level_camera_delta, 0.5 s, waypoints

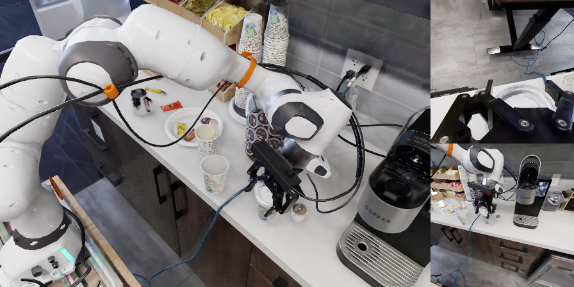R 109 720 528, -47 87 -16, -53 -13 84, 83. Camera 863, 0 69 72, 100 0 0

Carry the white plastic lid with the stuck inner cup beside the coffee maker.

R528508482496449495490
